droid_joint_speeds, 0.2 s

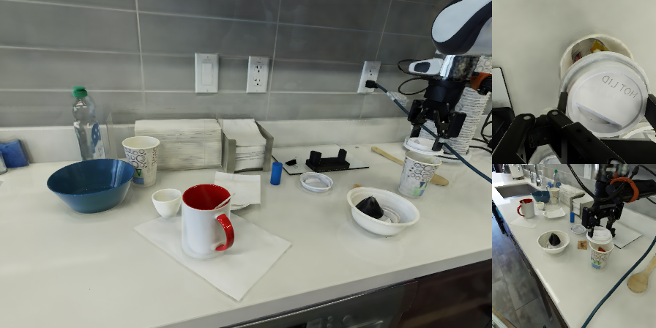R joints -46 3 11 -127 -1 129 -94, 435 -305 156, -1 0 -100, -87 49 1, 73. Camera 217 506 395, 67 -60 -44, -64 -77 8

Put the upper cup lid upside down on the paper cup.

[-0.03, 0.03, -0.03, 0.00, 0.00, 0.03, -0.06, 0.14]
